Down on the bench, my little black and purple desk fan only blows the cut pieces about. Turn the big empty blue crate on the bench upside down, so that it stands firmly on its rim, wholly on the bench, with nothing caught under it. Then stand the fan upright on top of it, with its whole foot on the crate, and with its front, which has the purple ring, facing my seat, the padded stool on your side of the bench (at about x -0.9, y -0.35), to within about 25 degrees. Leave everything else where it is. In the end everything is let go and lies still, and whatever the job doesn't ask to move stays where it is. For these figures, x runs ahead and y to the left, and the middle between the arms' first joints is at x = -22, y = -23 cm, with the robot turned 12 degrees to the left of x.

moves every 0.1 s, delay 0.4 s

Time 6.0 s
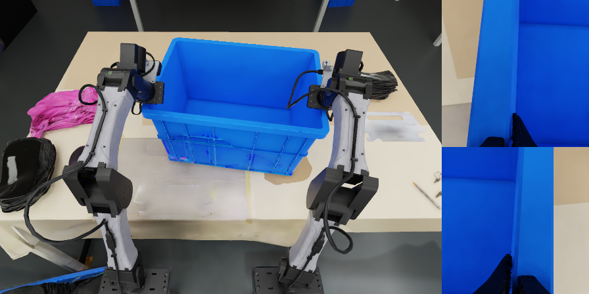C555 R579643395505577563599504487006 L448644402510578562599498487006

R504508496496501498496 L499503495498502502496
R504508496496500498496 L500503495498502502496
R504507496496500498496 L500503495498502502496
R504507496496500498496 L499503495498501502496
R504507496497500498496 L499503495498501502496
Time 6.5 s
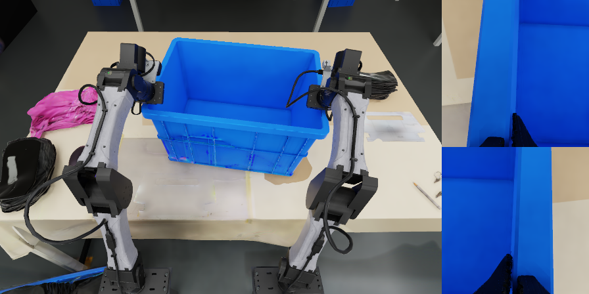C555 R579643395507578562599503485005 L448644402510578562599498487006

R504507496497500498496 L499503495498501501496
R504507496497500498496 L499503495498501501496
R504507496497500498496 L498503495498501501496
R503507496497500498496 L499503495498501502496
R504503496497500498496 L499499495498501502496
R503498496497500498496 L500494495498502501496
R501495496497499498496 L496491493498501501496
R498492497497497498496 L492488491499499501496
R492490497499496498496 L486486486500497502496
R486489498500495499496 L482485482501496502496
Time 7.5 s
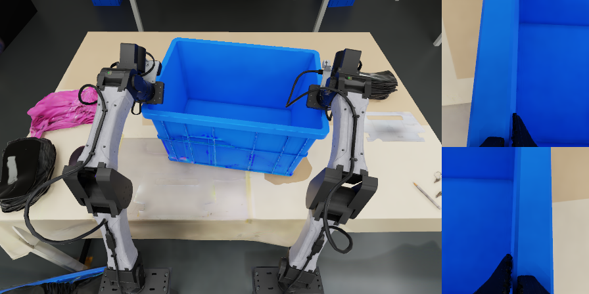C555 R579643395507578562599503484005 L448644402510578562599498486006

R479489499501493499496 L475485475501494502496
R471489499502491499496 L467485468501492502496
R465489502503489499496 L461485464501491502496
R462489504504488500495 L458485463501489502496
R461489506504488500495 L458485464501489503496
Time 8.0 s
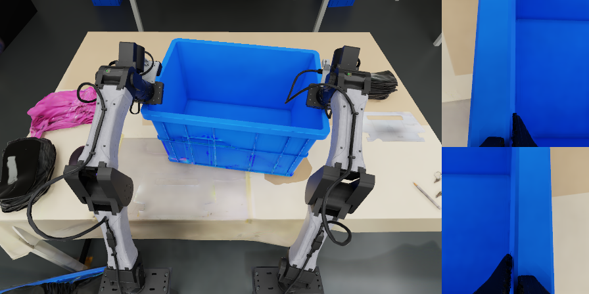C555 R579643394509581558598502483005 L448644401512579560599497484006

R461489508505488500495 L459485465502489504496
R500500500500500500495 L500500500500500500496
R500500500500500500495 L500500500
R507500501 L502499502
R506499502 L499499503
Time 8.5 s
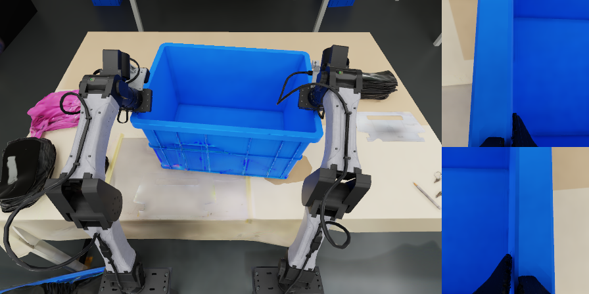C555 R571644392507584555599501487006 L441644392511580559599495489006

R506499502 L499499503
R505498502501500500525 L499498503501499500526
R505498502501500500525 L500498503501499500526
R503495503503499501518 L500493508503496498518
R497484509509496504500 L500482522509492496500
R496479509513495504500 L500479532511491496500
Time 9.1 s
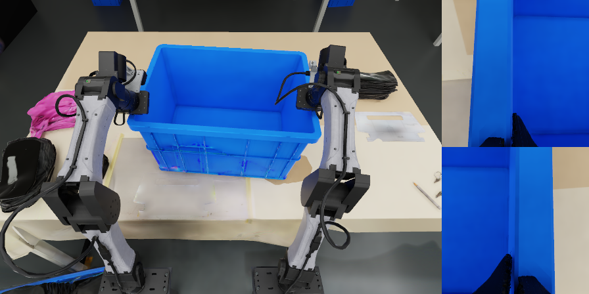C555 R570644391507584554599500488008 L439644390510581557599496488009

R496478507515494504500 L502478541513490496500
R497478506517494504500 L503482546513490496500
R497479504517493504500 L505485548513490496500
R497480503516493504500 L505486544513490495500
R497482502514493504500 L504486539513490495500
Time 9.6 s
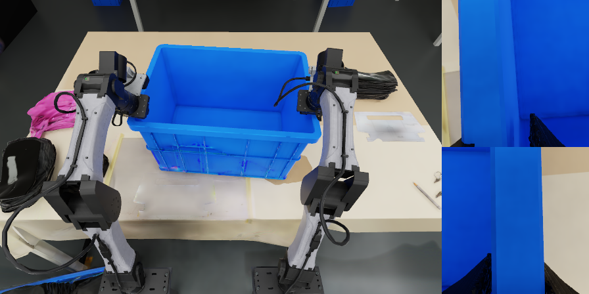C555 R572647389512587548599495485029 L439645387509585552598500482030

R497483502511494505500 L503484531512490494500
R497485502509495505500 L503481528513490493500
R497485502508495505500 L504481525512490493500
R497485502508495504500 L504483524512490493500
R497485502508495504500 L504483524512490493500
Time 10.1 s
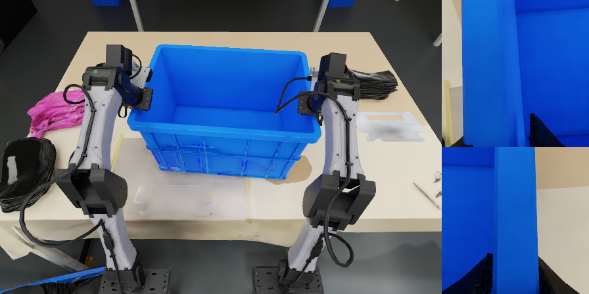C555 R572646389511582557599496487030 L439646396506584554598504483030

R497486502508495504500 L504483524512491492500
R497486502507496503500 L503483524512491492500
R497487502506497502500 L502484523511491493500
R497487503505498501500 L502486520510493494500
R497488503505499500500 L501488516508494495500
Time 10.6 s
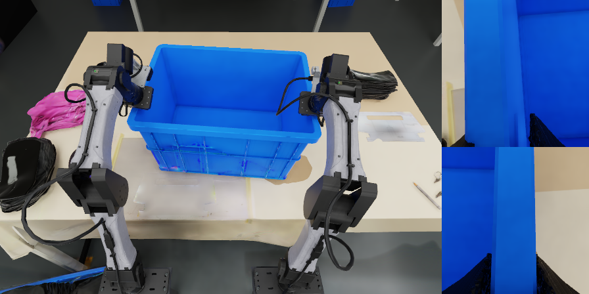C555 R572645389508581558599498488030 L439645397505583555598505483030

R497488503504499500500 L501491511506496496500
R497489503504500500500 L500494507504497497500
R498491504504500500500 L500497504502499499500
R498494504 L500499502
R498497504
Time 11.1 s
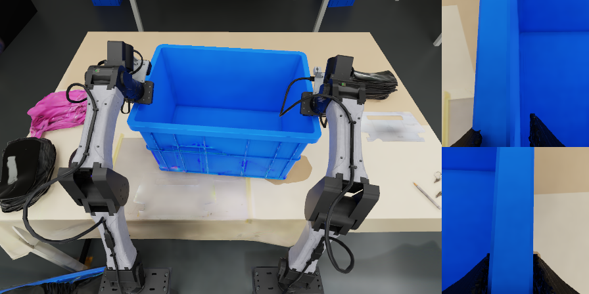C555 R572645389505580560600501491030 L440642401506579561599501489030

R497500503
R497501502
R497502502
R498501502
R499501502
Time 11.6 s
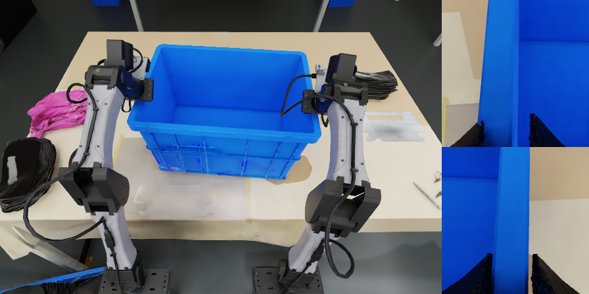C555 R573642389505577563600501491030 L440641403506577564600500492030

R499501502 L500501498
R500501501 L500501498
R500501501 L500501498
L500501498
L500501498
L500501498
L500501498
L500502498
L500501499
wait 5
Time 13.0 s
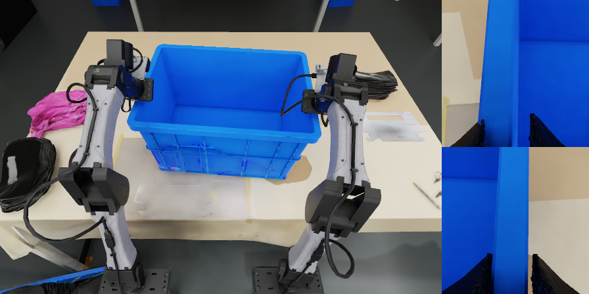C555 R573642389505577563600501490030 L440641403506577564600500491030

R496509500496500500490 L500508498497500500491
R493516499493499500490 L500516495495500500491
R495517499493500500475 L500516495495500500474
R498518498493500500480 L500515496496500500479
R503518497494502499494 L501511497497500499494
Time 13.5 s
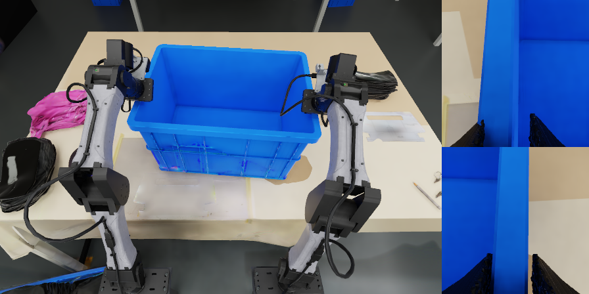C555 R572642389505577563600501490028 L440641403506577563600500491028

R503518497493500498500 L499511497497501501500
R504518497493499498500 L499511497497501501500
R505518497493499498500 L499510497497501501500
R505518497493500498496 L499510497497501501496
R503517497493499498496 L499510497497501501496
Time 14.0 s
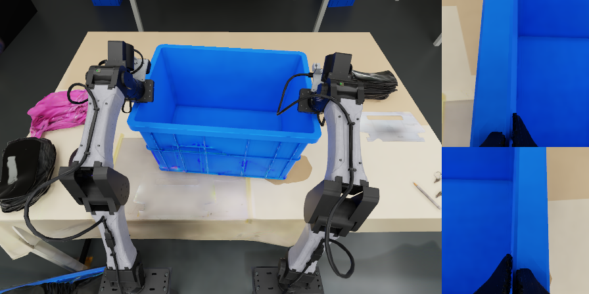C555 R570642390504577563599503490005 L440643402506578562600498492006

R503517497494499498496 L499510497497501501496
R503517497494499498496 L499510497497501501496
R503517497494499498496 L499510497497501501496
R502516498494499498496 L499510497497501502496
R502516497494499498496 L499510497497501502496
R503516497494499498496 L499510497497501502496
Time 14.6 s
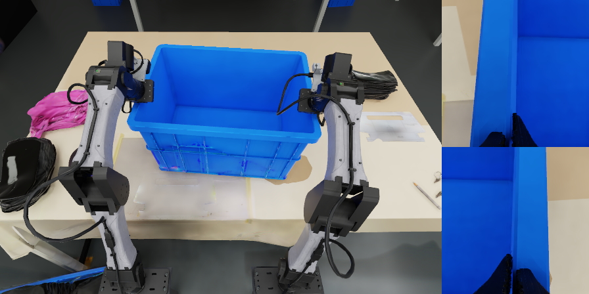C555 R570642390504577563599503490005 L440643402507578562600498492006

R503516497494499498496 L499510497497501502496
R503516497494499498496 L499510497497501502496
R502516498494499498496 L499510497497501502496
R502516498494499498496 L499510497497501502496
R502516497494499498528 L499510497497501502528
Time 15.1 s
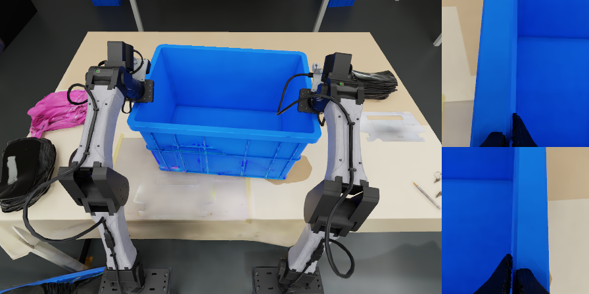C555 R570642390504577563599503490005 L440643402507578562600498492006

R503516497494499498528 L499510497496501502528
R502514497495500499519 L499508497497500501519
R498503496
R498503496
R498503496
R498503496
R498503496
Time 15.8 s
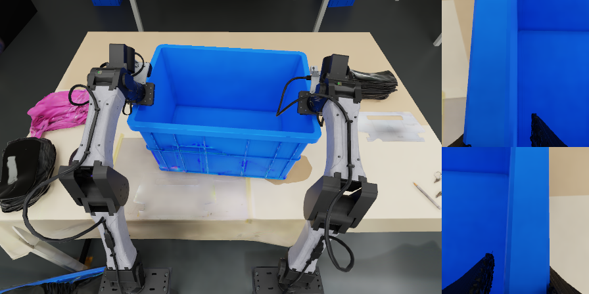C555 R571645390506580560600499491031 L440645402506580560600499490032

R498503496
R498503496
R498503496498500502469 L499500500500499500469
R498503496498500502469 L499499500500499500469
R498504496498502502486 L493501500500498501486
R505507496498508502494 L498501499499502500495
R505507496498508502494 L498501499499502500495
R505507496498508502494
R505507496498508502494
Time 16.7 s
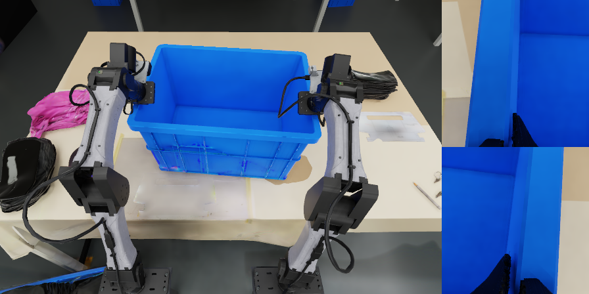C555 R570644390502579561600499498007 L440644402505579561600499493006

R505507496498508502494 L499501499499503501496
R505507496498508502494 L499501499499503501496
R504507496498508502494
R505507496497508502494 L500501499499503501496
R505507496497508502494 L500501499499503501496
R505507496497508502494 L501501499499503501496
R505506496498508502494
R505506496498508502494
R505507496497508502494
R505507496497508502494
R505507496497508502494
R505507496498508502494
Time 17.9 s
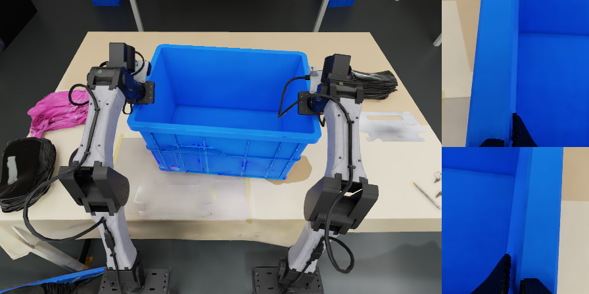C555 R570644390502579561600499498007 L440644402506579561600498493006

R504503497498508502514
R503499497497508502510
R503499497498507502507
R499495499500504503500
R498495500500504503500
R498496500500504503500
R498496500500504503483
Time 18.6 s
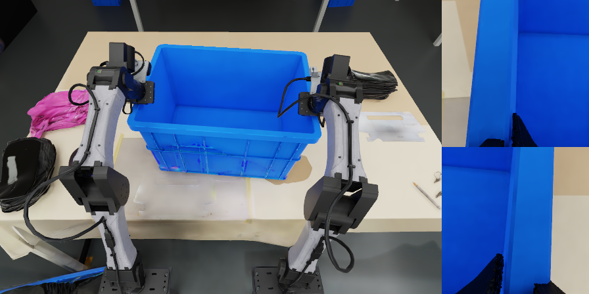C555 R571645389505580559600498494018 L440644402506579561600498492006

R498495500501503502483
R501497500500506502488
R504499500500508502494
R504499500500508502494
R504499500500508502494
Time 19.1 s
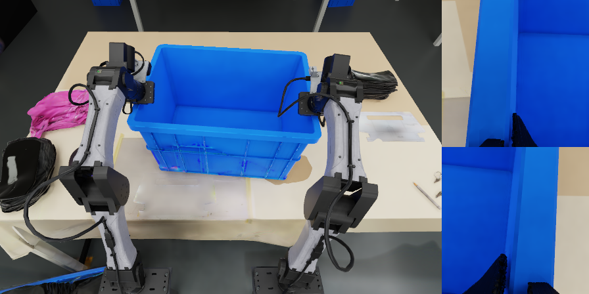C555 R570645389502580559600499497010 L440644402506579561600498492006

R504499500500508502494
R504499500500508502494
R504499500500508502494
R504499500500508502494
R504499500500508502494
R504499500500508502494
R504499500500508502494
R504498500500508502494
R504499500500508502494
R503498500500508502494
R504499500500508502494
R504499500500508502494
R504499500500508502494
R504494500500508502516
R504490500500508502516
R503491500500507502512
R500489502503505502500
R499488503504503501500
R499488503504503501500
R498488503504502501500
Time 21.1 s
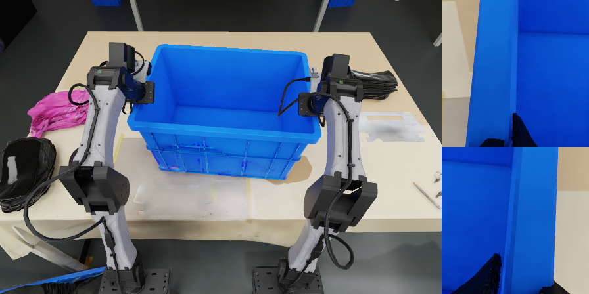C555 R571646389504582557600499494021 L440644402506579561600498492006

R498488503504502501500
R498488503504502501500
R498488503504502501500
R498488503504502501500
R498488503504502502500
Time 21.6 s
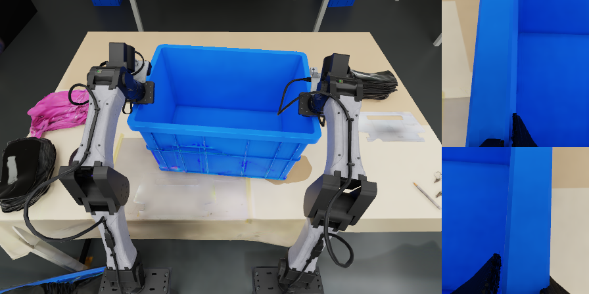C555 R571646388505583556600499493021 L440644402506579561600498492006

R498488503504502502500
R498488503504502502500
R498488503504502502500
R498488503504501501500
R497488503504501501500
R497488504504500501500
R497488504504499501500
R497491503504499500500
R497496502
R497498501
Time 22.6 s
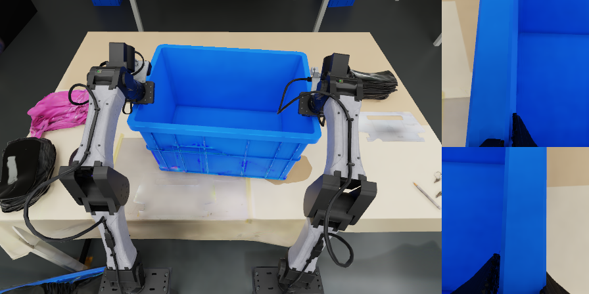C555 R571646388506583556599500490021 L440644402506579561600498492006

R498498501
R499498501
R499498501
R500497501
R499495501
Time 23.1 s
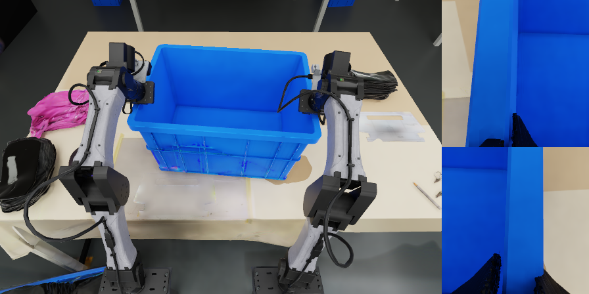C555 R571644389506582558599500490021 L440644402506579561600498492006

R499495500
R499495500
R499496499
R499494498
R499494498
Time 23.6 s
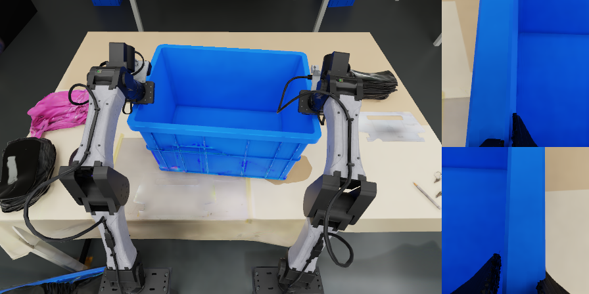C555 R571644389506582558599500490021 L440644402506579561600498492006

R499495498
R500497499
hold
hold
hold
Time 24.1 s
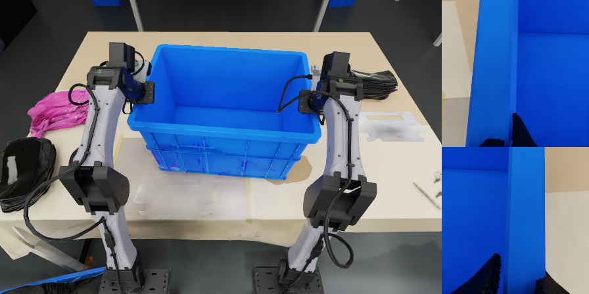C555 R571644389506581558599500490021 L440644402506579561600498492006

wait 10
R500503500500500500478
R500505500500500500478
R502505500499501499493
R504505499
R504505499
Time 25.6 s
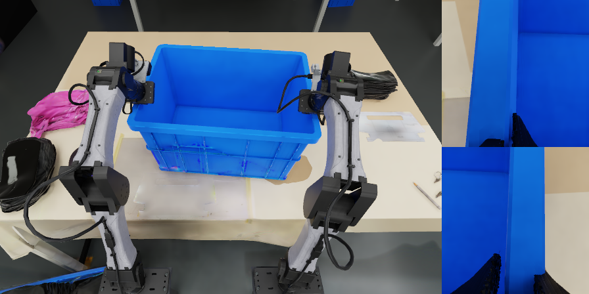C555 R570643389505581559600501491014 L440644402506579561600498492006

R504505499
R504505499499500497496
R504505500499500497496
R504505500499500497496
R504505500499500497496
R504504500499500497496
R504504499499499497496
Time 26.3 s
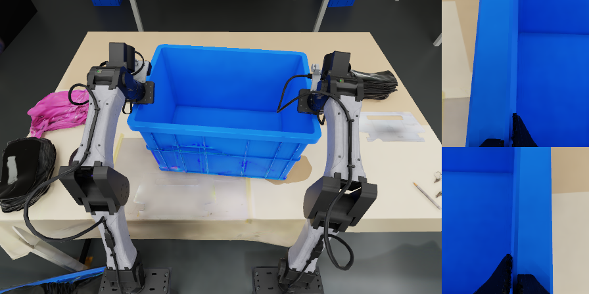C555 R570643389503580559599503490005 L440644402506579561600498492006

R504504499498499497496
R503504500498499497496
R503504499498500498496
R503504499498499498496
R507495499501500497496 L502488499502500500496
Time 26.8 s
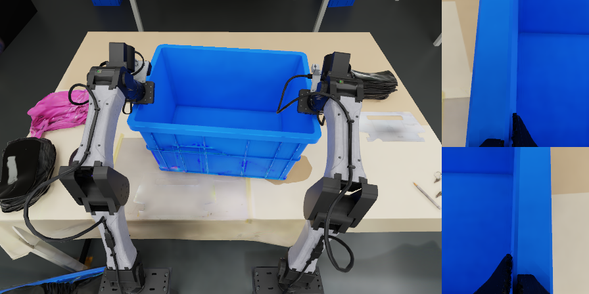C555 R570643389503580560599503490005 L440644402506579561600498492006

R510485498504500497496 L505474498505500500496
R509470498509499496496 L505459498511500499496
R508455498514499496496 L503445498516499498495
R507440501520499495496 L503430501523498497495
R507425505526499494496 L504415504529498496495
R507426504526499494496 L503416505529498496495
R507426504526499494496 L504416504529498496495
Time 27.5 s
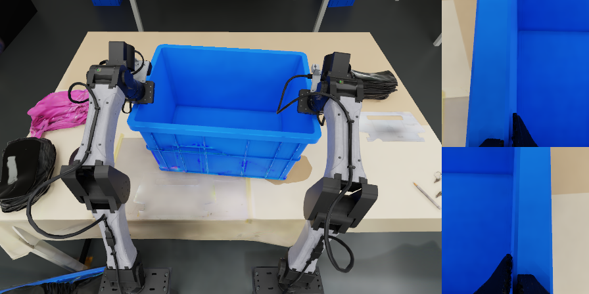C555 R570643389503580560599503490005 L440644402507580559600499490006

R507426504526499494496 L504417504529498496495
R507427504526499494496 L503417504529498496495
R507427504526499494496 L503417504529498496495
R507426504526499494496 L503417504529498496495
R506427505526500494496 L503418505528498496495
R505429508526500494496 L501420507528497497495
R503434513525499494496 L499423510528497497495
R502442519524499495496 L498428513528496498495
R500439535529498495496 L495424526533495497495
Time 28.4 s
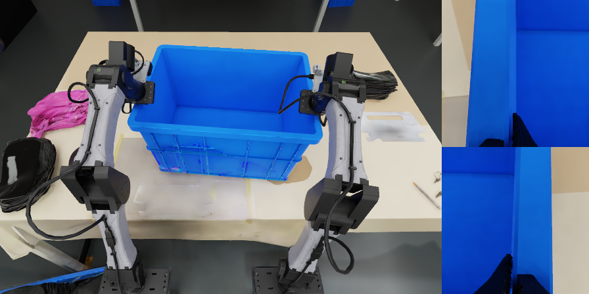C555 R570642388503580560599504490005 L441643401508580559599498489006

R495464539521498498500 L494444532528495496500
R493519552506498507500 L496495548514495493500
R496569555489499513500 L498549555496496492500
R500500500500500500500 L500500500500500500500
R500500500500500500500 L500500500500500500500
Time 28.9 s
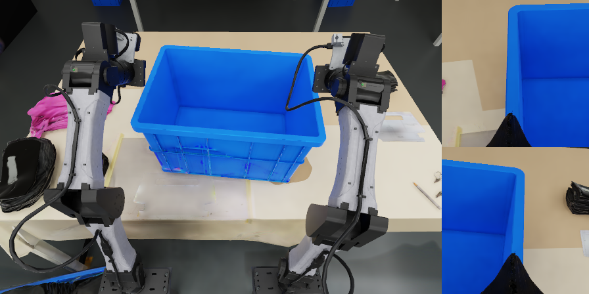C555 R573604388511545589599493492000 L441608398507551586599505488000

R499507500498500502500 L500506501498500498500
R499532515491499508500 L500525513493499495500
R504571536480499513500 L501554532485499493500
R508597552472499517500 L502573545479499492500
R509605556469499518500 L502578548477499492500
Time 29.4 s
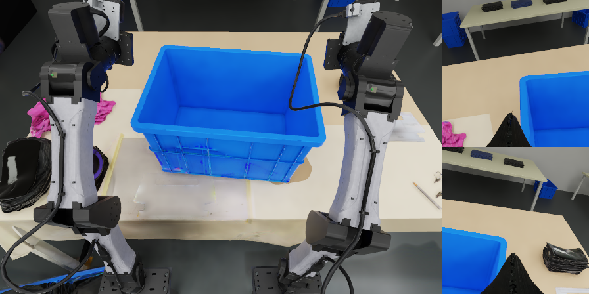C555 R572576385514511598598481489000 L440582394506522597598515491000

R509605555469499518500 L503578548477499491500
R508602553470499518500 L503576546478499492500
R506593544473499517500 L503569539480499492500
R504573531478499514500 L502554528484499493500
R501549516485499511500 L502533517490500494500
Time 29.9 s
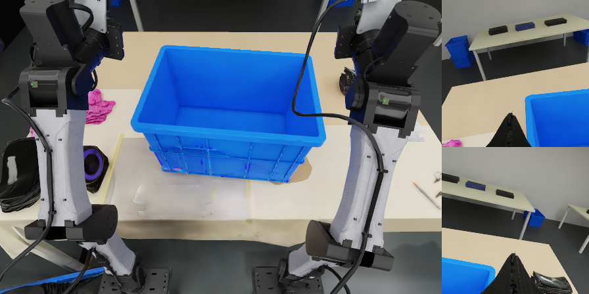C555 R571564379514498599596477486000 L440573389506513599598518492000

R499527505491499507500 L501514508496500496500
R498514500495499504500 L501502502
R497507499497499502500 L501498501
R497504500 L501498501
R498502500 L501498501
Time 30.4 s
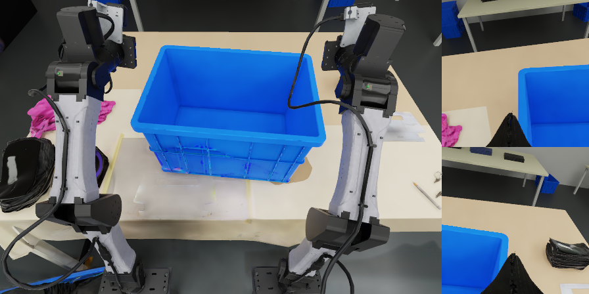C555 R574587391514521597598486489000 L440592399506531595599510491000

L501498501
L501498501
L501498501
L500498501
hold
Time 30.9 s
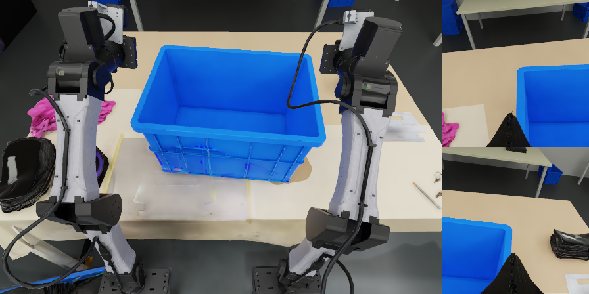C555 R573589391513525596599489489000 L440592399506532595599508491000

hold
hold
hold
hold
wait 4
R501511501497500501540 L501512503497500500540
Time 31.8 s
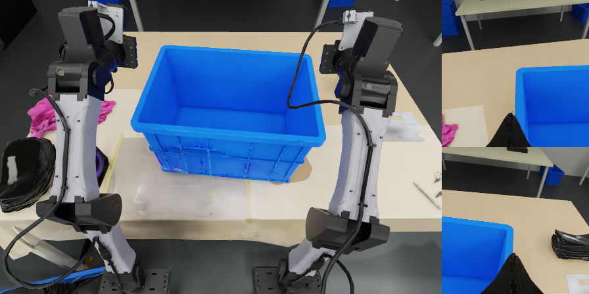C555 R573589391512525596599489490000 L441592399507531595599508490000

R502524502495501503540 L503523505495500499540
R504548503489501506535 L506543509491500498535
R504561502487501509511 L508552510489500496511
R503550497490501509506 L509543506492499495506
R503536494494502509500 L508528503495499494500
R503514493499503507500 L508513501499499495500
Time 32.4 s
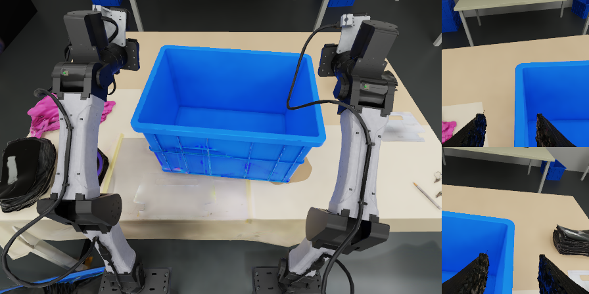C555 R573596392512531594599490491042 L441599402507536593599508490042

R502503493501503506500 L509504499500499495500
R502491493504502504500 L509497498501500496500
R502486493505502502500 L508493496502500496500
R502484493506502502500 L507492496502500497500
R501482494506502501500 L507492495502500497500
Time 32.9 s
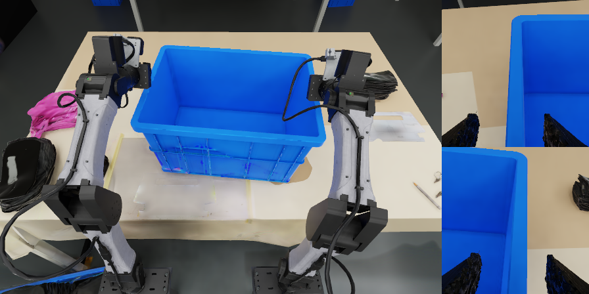C555 R574623394509552585600497492050 L441621406507550586599503490050

R501481494506502501500 L507491494
R501480493506502501500 L507491494
R501482494506502501500 L506490494
R501487496504501501500 L503488494
R500495499 L501489494
